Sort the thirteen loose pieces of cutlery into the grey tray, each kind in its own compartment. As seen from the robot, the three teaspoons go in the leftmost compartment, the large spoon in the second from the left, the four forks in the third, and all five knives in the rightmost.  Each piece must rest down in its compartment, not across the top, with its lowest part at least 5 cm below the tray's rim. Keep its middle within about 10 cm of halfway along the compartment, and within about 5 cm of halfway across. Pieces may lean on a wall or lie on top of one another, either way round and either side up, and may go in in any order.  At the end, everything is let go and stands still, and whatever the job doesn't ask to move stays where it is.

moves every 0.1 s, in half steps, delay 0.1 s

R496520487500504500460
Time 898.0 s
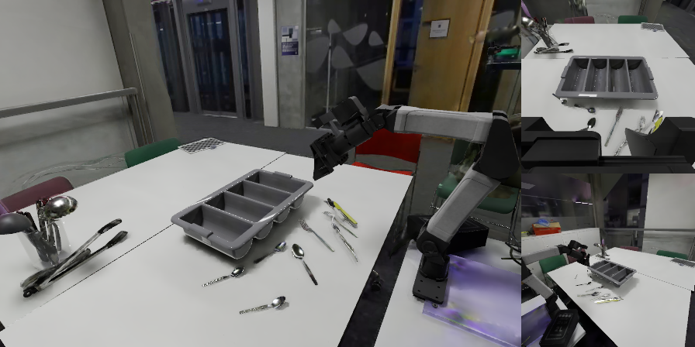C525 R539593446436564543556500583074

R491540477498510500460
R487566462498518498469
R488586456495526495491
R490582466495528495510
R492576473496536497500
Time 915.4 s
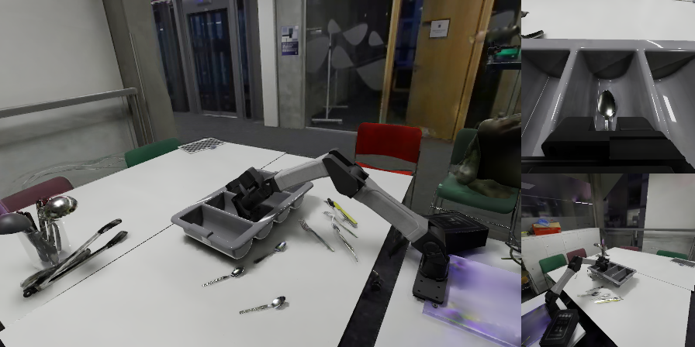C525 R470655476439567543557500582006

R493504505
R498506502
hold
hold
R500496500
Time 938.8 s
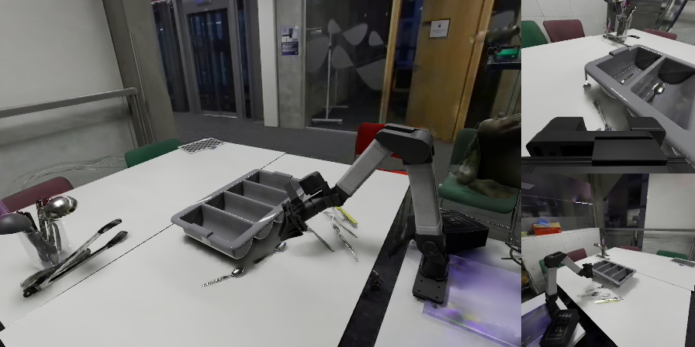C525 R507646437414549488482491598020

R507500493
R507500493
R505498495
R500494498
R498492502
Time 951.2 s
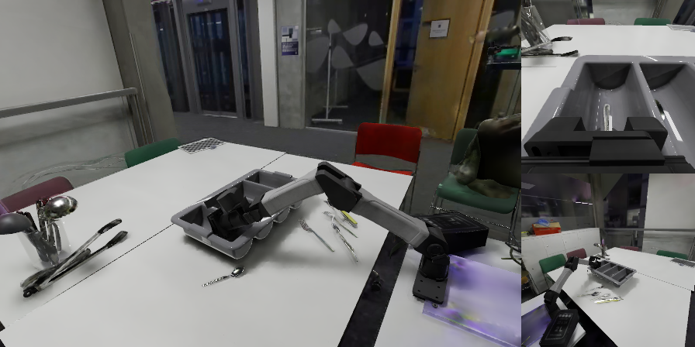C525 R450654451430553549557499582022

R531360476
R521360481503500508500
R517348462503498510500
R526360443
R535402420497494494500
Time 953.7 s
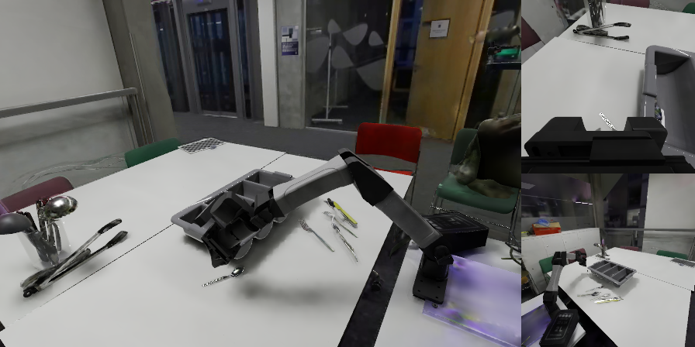C525 R458641403429566525531498595022

R499530494
R501532494
R501532494
R499528494
R499522494
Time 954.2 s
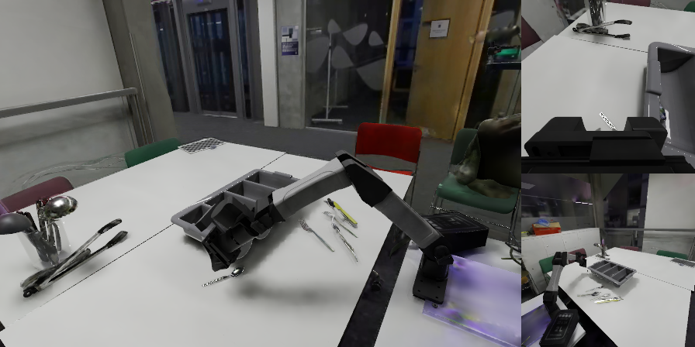C525 R458645402429565525531498595022

R501516494
R501512494
R501512494
R503512494
R503512494
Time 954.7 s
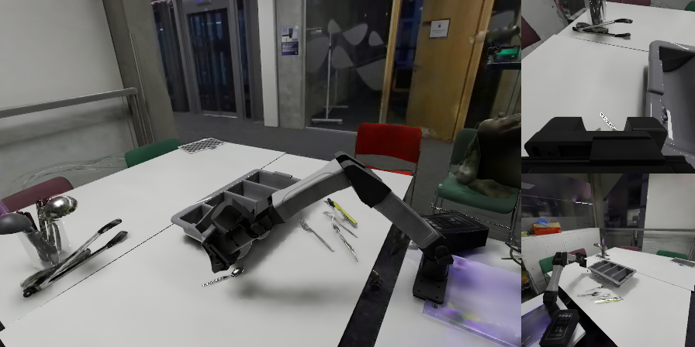C525 R458645402428565524531499595022

R503510494
R501508496
R501504496
hold
R500496498
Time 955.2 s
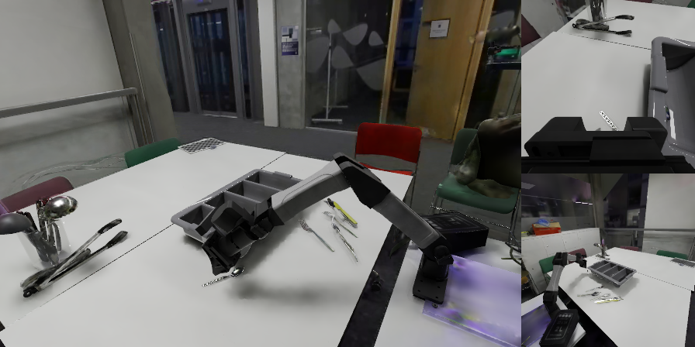C525 R458647402429566524530499595022

R500496498
R500496498
R500496498
R500496498
R500496500
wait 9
R489504507498500500510
R478512511498500500510
R465522518500498500507
R459534519
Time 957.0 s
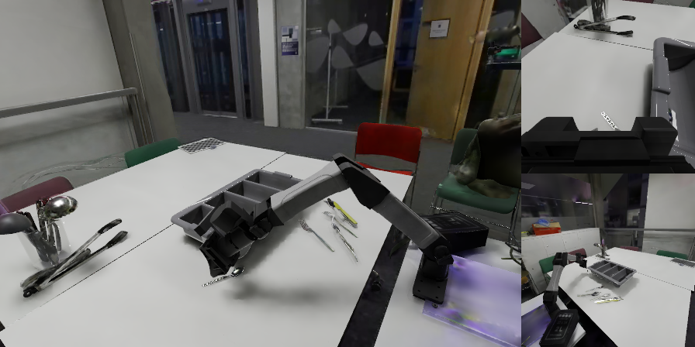C525 R455647401428565522530500596033

R469548522
R481550524
R491540519
R494530515
R491520511
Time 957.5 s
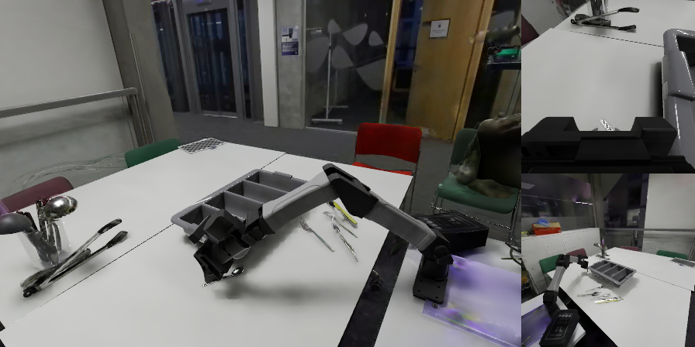C525 R452655403429567522530500595033

R491518511
R491516511
R491520511
R492524511
R494526511
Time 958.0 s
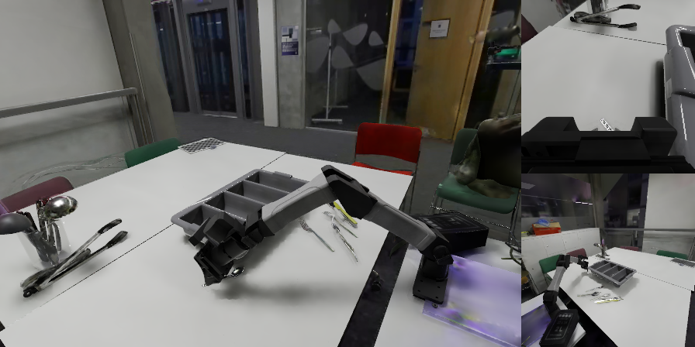C525 R452656403429567522530500595033

R499528510
R503530510
R503530510
R501526510
R499520510
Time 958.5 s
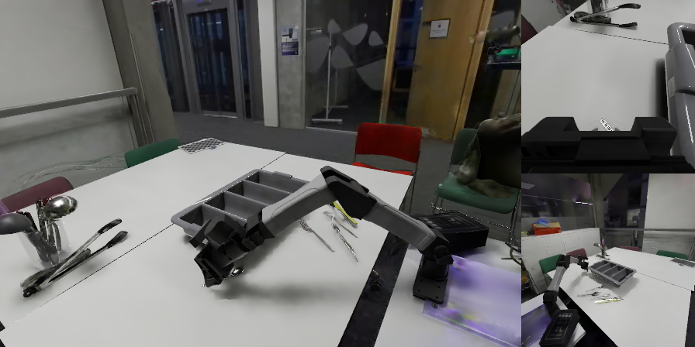C525 R452657403428566522530501595033

R499520510
R501520510
R501520510
R501520508
R503516508
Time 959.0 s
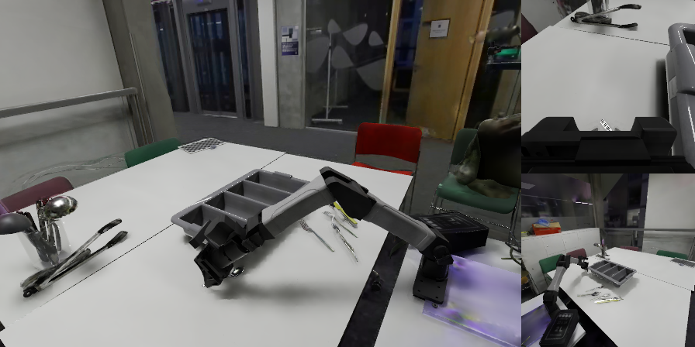C525 R452659403428566522529500596033

R501508506
R501502504
hold
hold
hold
R502502498498502498467
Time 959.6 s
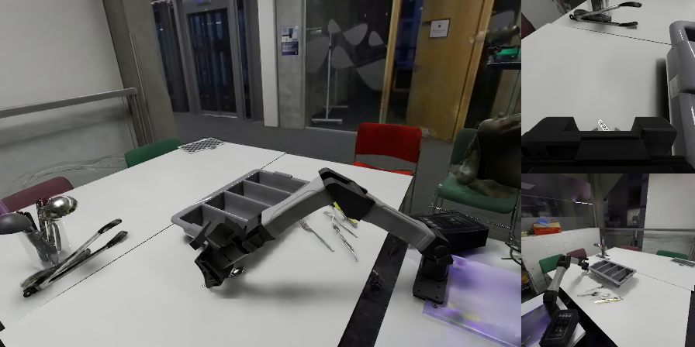C525 R451659404428566522529499596033

R502502500498502498467
R502502500500502498481
R506506501499502496493
R506506499499502496493
R506506499501502496493
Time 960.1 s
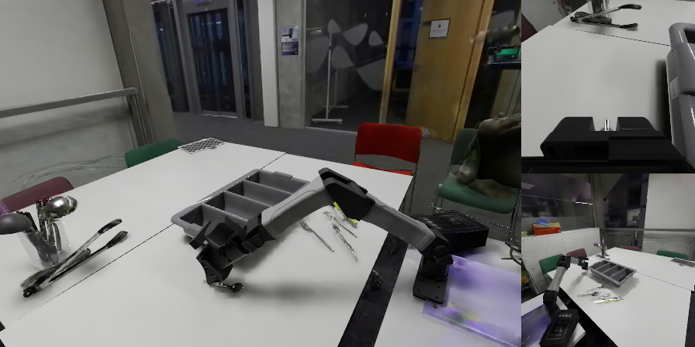C525 R451659404427565522529500596007

R506506501
R506506501
R506506501
R504504499
R504504499
R502504498
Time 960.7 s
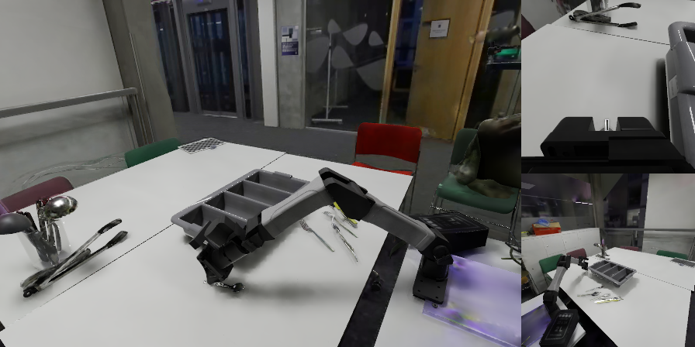C525 R451659404428566523530499596007

R502504498
R502504498
R502504500
R502504500
R502504500
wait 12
R500498500
R500494500
R500494500
R500494500
R500496500
R500496500
R498496500
R498496498
R498496498
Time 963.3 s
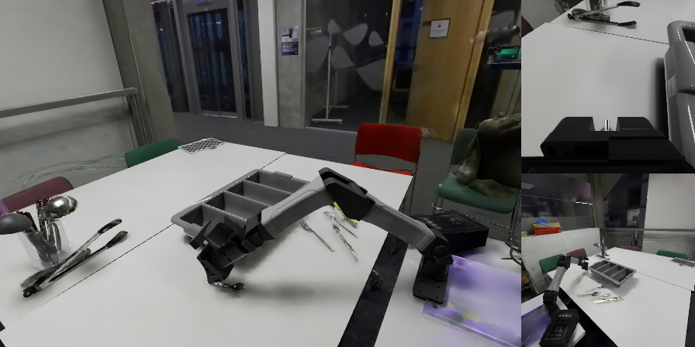C525 R452659404429567523530499595007

R498496498
R498496500
R498496500
R498496500
R498496500
R498496498
R498496498
R498496498
R498496500
R498496500
R498496500
R498496500
R498496500
R498496498
R498496498
R498496500
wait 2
R487474492499498506493
R477450489498498512493
R474422484498500514493
R466392483500500516493
R470376482500500516493
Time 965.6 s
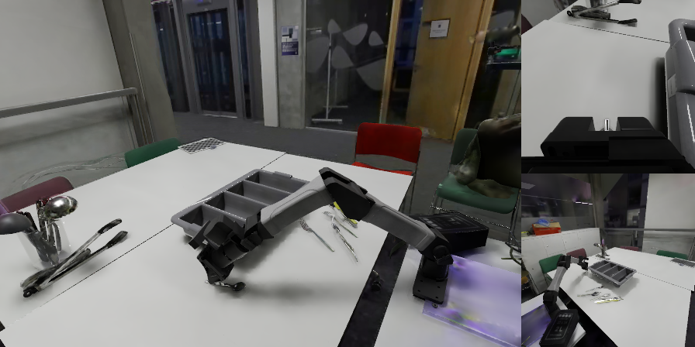C525 R451656404430568523529498596007

R476368483500500514493
R490386485499502508493
R499396490499502504493
R495406493499502508493
R491418495500502512493
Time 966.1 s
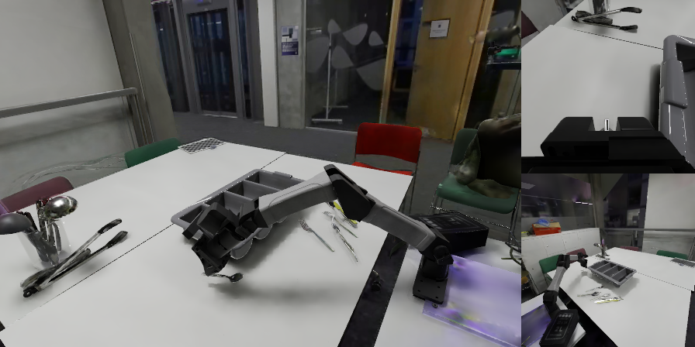C525 R452648402433571522529497596007

R489428494500502514493
R483426494500502518493
R476422495499502520493
R474422495499502522493
R476424495499502520493
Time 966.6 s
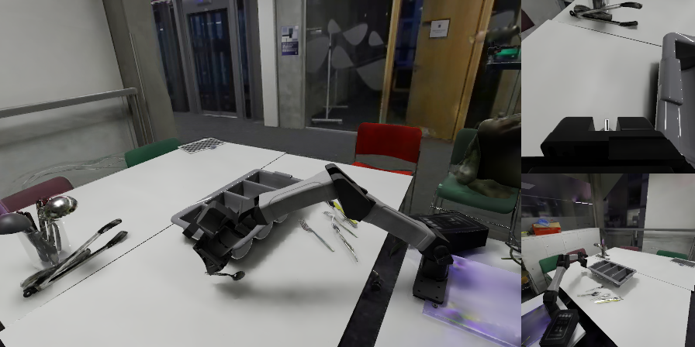C525 R453647402435572522529497596007

R478436495500502518493
R480458497500502514493
R486486500501502508493
R494508503
R501518504
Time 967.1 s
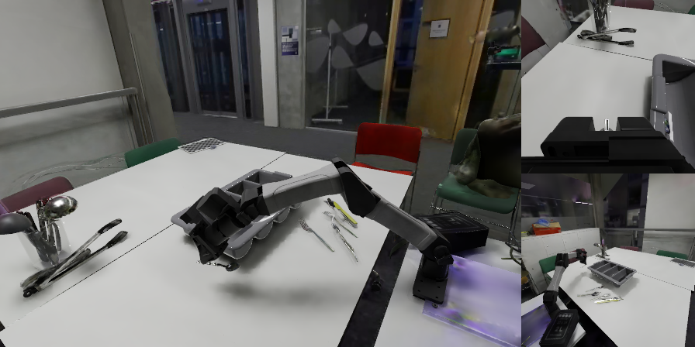C525 R450637401428566523530500595007

R502518502
R502518502
R502518502
R502518502
R502518500
R502518502
R502516502
R502516502
R502514502
R502510500
hold
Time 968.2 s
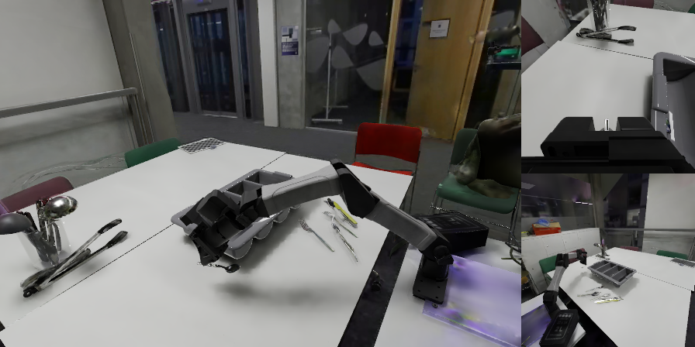C525 R450639401429567523530499595007

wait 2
R497474510501502504493
R493448521501506508493
R491426553504512513493
R489410581506518517493
R498422607506522515493
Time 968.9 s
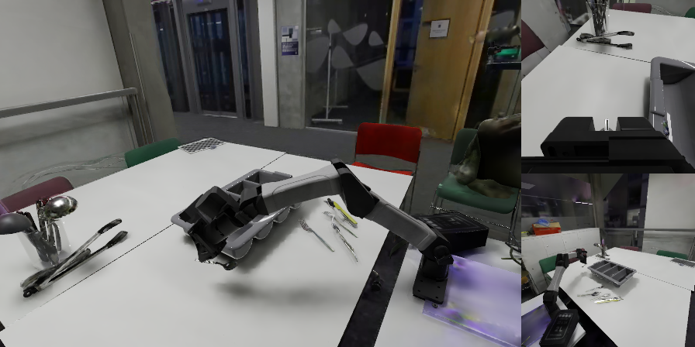C525 R448633404426563525532500595007

R505434616508524513493
R506438610508522513493
R502430595508520515493
R496424588510518519493
R492420588509518521493
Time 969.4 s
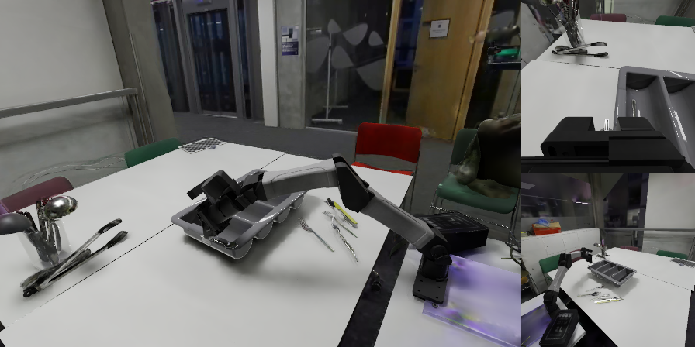C525 R448629427429558540548498588007

R492424590510516519493
R495426596508516517493
R495436598508516515493
R500474593507510505493
R505512585504506497493
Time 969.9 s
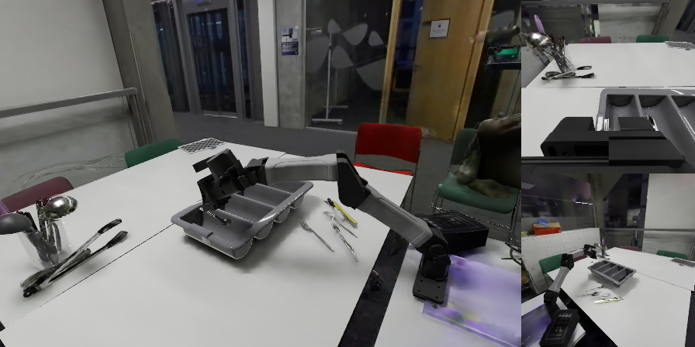C525 R445614446426545550557503582007

R510564560502500486493
R513596536498496482493
R511584511496494483493
R504586499496494485493
R499584494495494489493
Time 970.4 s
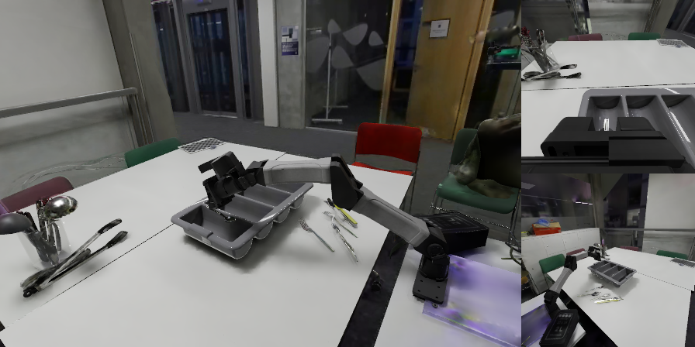C525 R448627454431551551559500580007

R499572492495494491493
R499580494495494491493
R499578494493494491493
R499570494495496491493
R501562494495496493493
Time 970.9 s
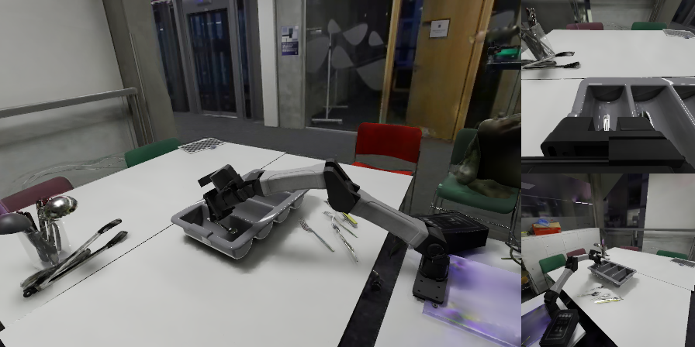C525 R448640453433556549558499581007

R501550494497496496493
R499540496
R497534496496496497493
R499530496
R501532496
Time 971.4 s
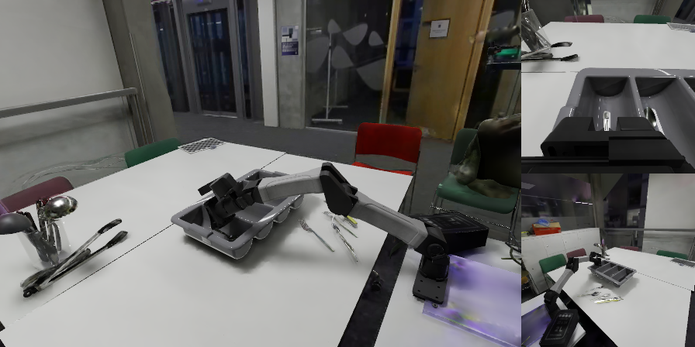C525 R448645453434557548558498582007

R499524496
R499520496
R499524496
R501528494
R503528494
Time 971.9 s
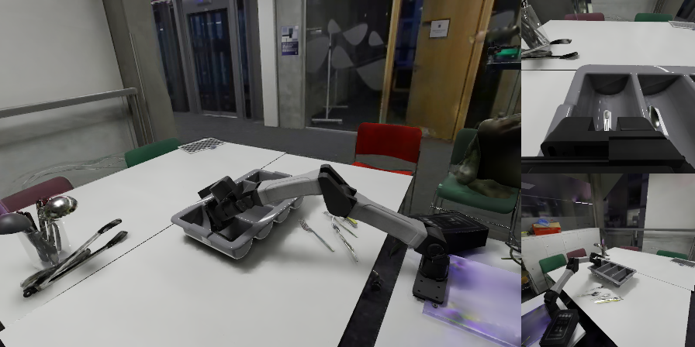C525 R448647453433557548557499582007

R503524494
R503520494
R503520494
R503518494
R503518494
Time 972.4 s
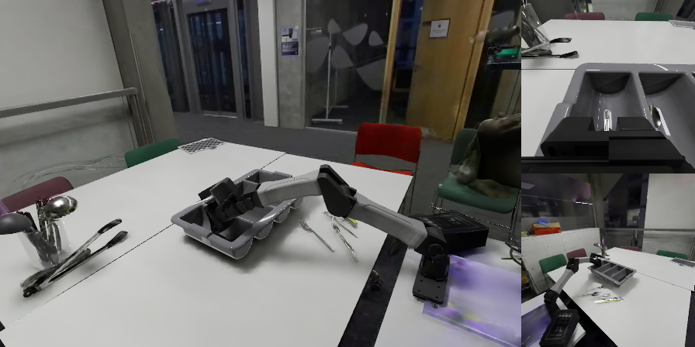C525 R448648453433557547557499582007

R503512496
R500508498
R502504500
hold
hold
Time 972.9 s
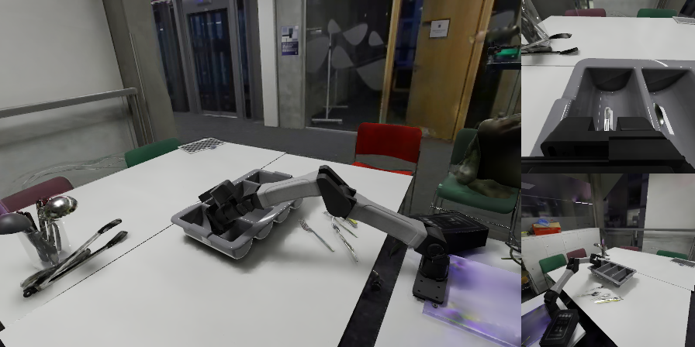C525 R448650452433559546556499583007

hold
R500496502
hold
R500496500
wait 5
R498496500
R498494500
R498494502
R500496502
R498496502
R498494502500500500514
R498492502500500500514
R507470495500500500514
R520454488
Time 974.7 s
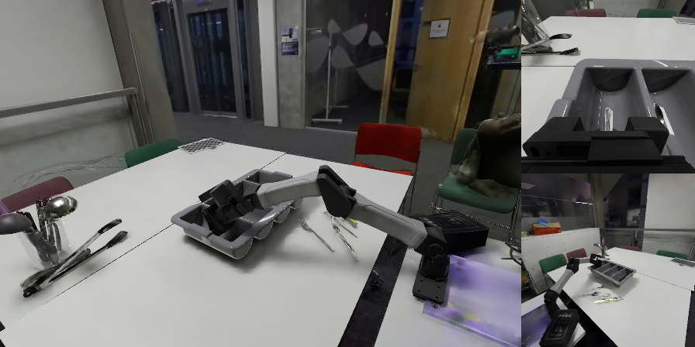C525 R448650452433558546556499583022

R537424477
R548380472
R562342472501506506500
R541360477503506510500
R556372473501510508500
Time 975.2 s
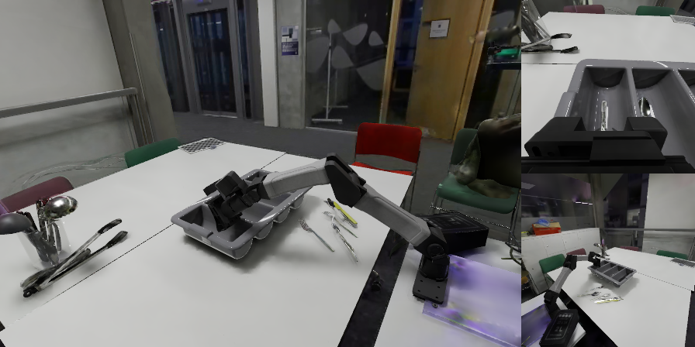C525 R457636450435560547557498582022

R568418475499512504500
R594456474497516496500
R598464479497518496500
R562462486498514502500
R562460490499516506500
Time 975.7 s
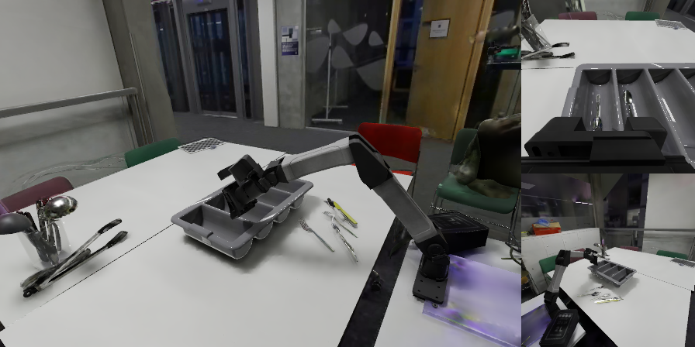C525 R472627446440562551564498577022

R572464491499518506500
R592472490497522504500
R563468494499518506500
R561464496499520510500
R569466497499522508500
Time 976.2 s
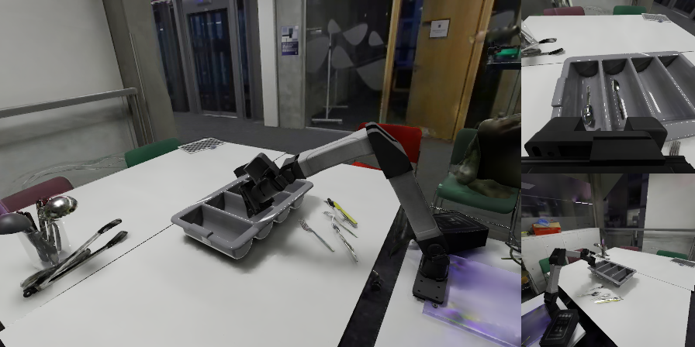C525 R486626445446563556571498570022

R591476496497526506500
R569474499499520506500
R571478499499522504500
R579486498499524504500
R599494497498528500500
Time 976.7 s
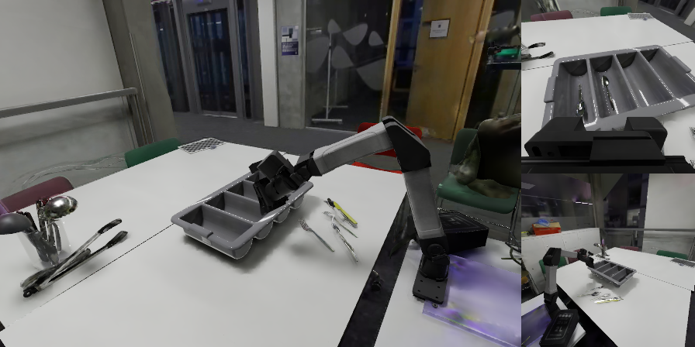C525 R497625444452563561578499563022

R579492498498522502500
R575492498498524502500
R583498499498526502500
R601508497496528499500
R583506501496524497500
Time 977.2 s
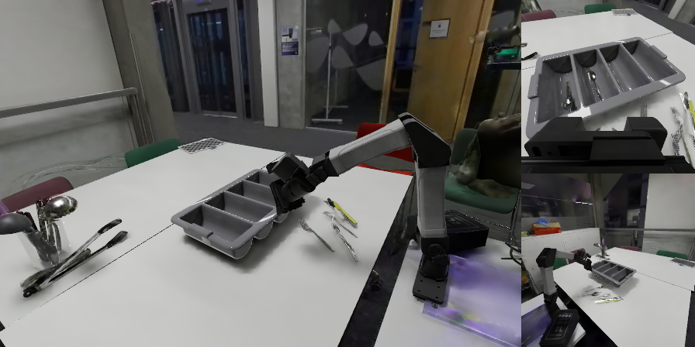C525 R512626443460564566585500552022

R580508503498524500500
R582512503498526500500
R601522497498528498500
R579512500498522500500
R576512502498522500500
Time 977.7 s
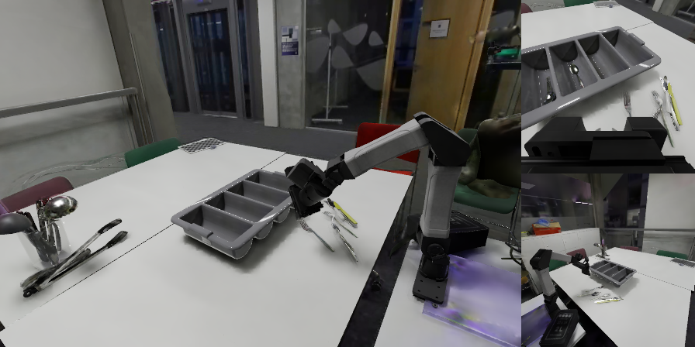C525 R527630442470566569591498541022

R580516503498524502500
R597524499498526500500
R577518498498520500500
R575518498500520500500
R577518500500520502500
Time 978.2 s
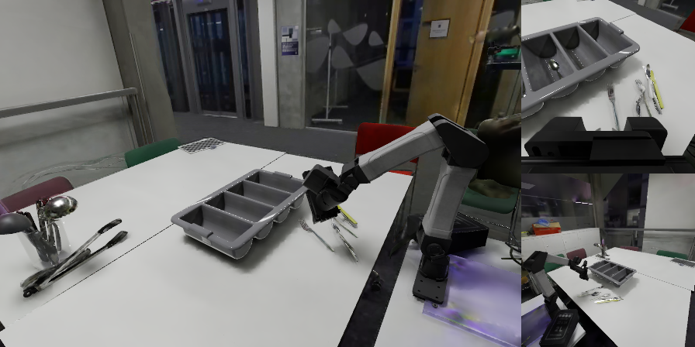C525 R541635442479568571595498530022

R593526498500522500500
R572516501500518500500
R563514500500516502500
R557512499500514502500
R561516498500512502500
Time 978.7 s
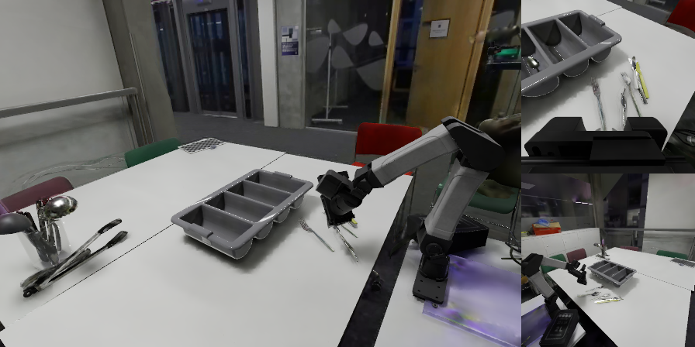C525 R552639442486568572598498522022

R553514499500510502500
R540510499502508502500
R532506500502506502500
R526506499502506502500
R524504501501506504500
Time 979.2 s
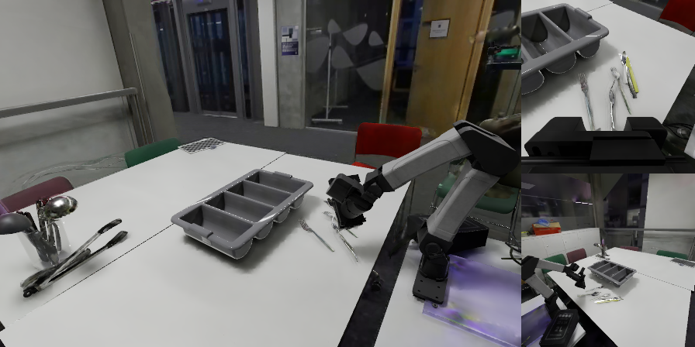C525 R560642441489569572598497518022

R522504501501504504500
R524504501
R522504501
R516504500
R510502497
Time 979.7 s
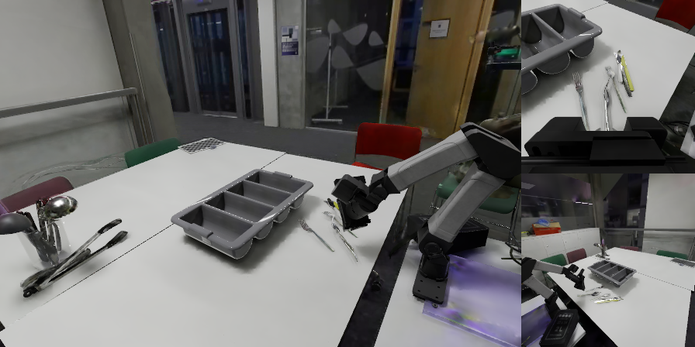C525 R564643442490568572599498515022

R506502497
R504500499
R504500499
R506500497
R504502497
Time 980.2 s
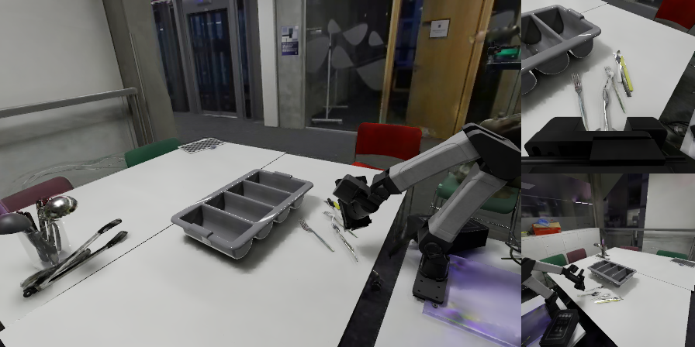C525 R564643442490568573599499515022

R502502498
hold
hold
hold
hold
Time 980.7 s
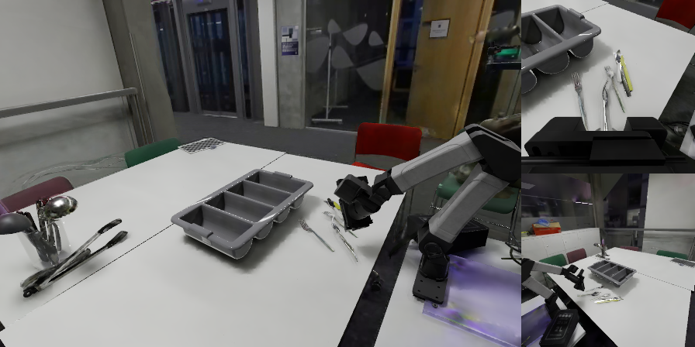C525 R564643442489568572599499516022

R498506512500500498506
R495512524500500498506
R491518535500498498505
R485524540500494498500
R480524544500490500500
R476524547502490502500
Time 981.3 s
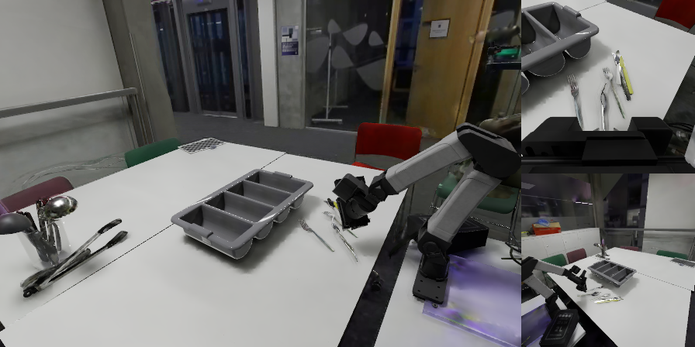C525 R564647449490569572599498516028

R474528541502490502500
R475532535502490502500
R479534523502490502500
R484532514502494502500
R487522508
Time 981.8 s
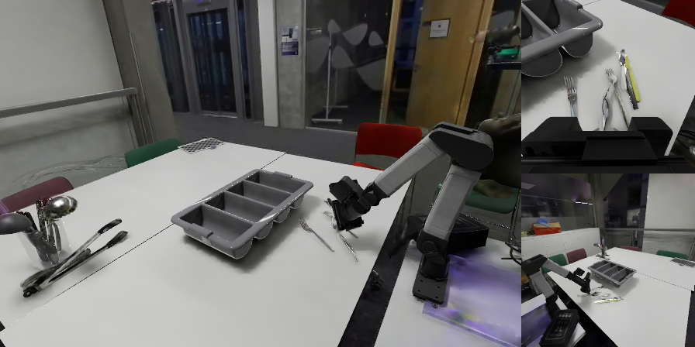C525 R562653453488569571598498520028

R489518507
R491516505
R496520503
R498522502
R498522502
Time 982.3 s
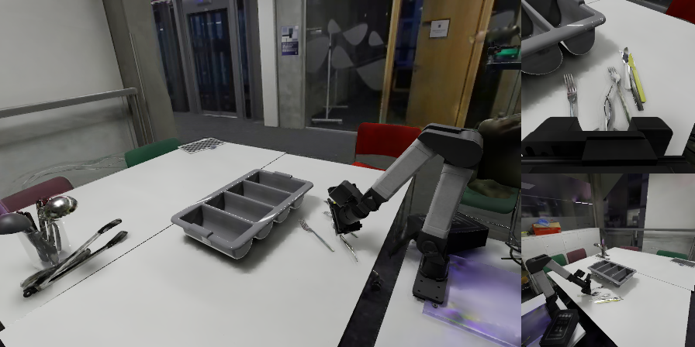C525 R561657454486569571598498520028

R496516501
R498512502
R498510500
R498510500
R500510500
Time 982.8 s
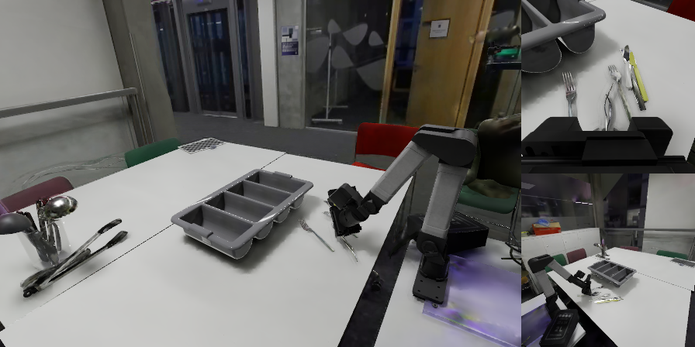C525 R561658454486568572598499520028

R500508500
R500506498
R500506498
R500506498
R500506498
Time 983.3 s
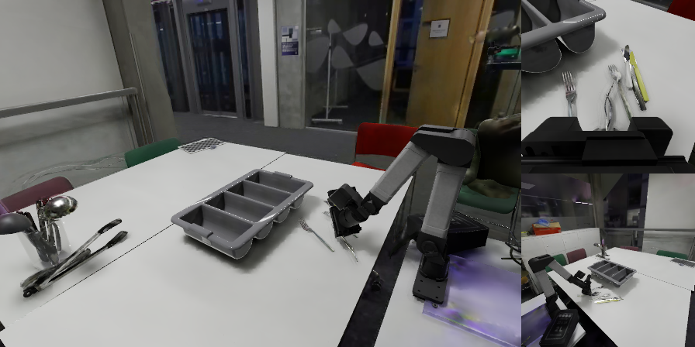C525 R561659454486568572598499520028

hold
hold
hold
hold
R500498502500500500472
R500498502500500500472
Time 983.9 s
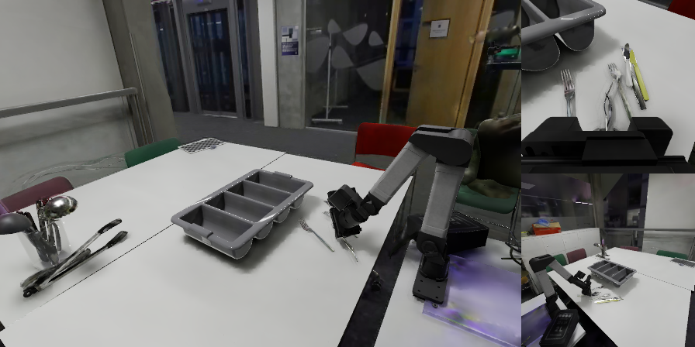C525 R561659454486569572598498520009

R500498502500500500485
hold
hold
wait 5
R496472501502500502497
R492444503
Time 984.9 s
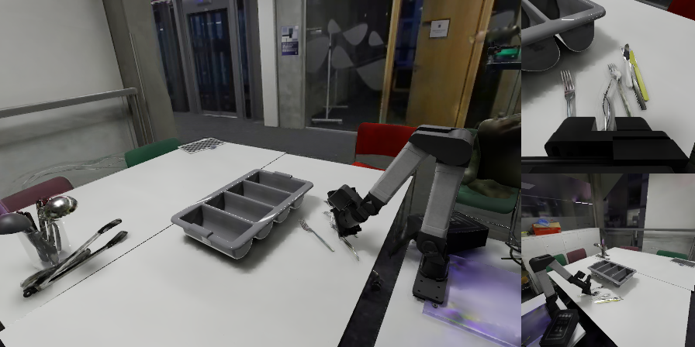C525 R561658454487569571598498520003

R489402507503496504497
R484372512505494507497
R473366519505488505497
R469378522500482498497
R462418529497478492497
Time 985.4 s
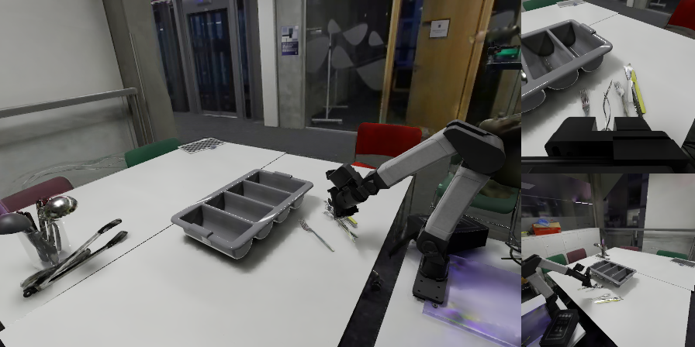C525 R554635458478564573597504526003

R455448532497476490497
R449472534497474490497
R443484537497474490497
R438478542499474494497
R429470549502472498497
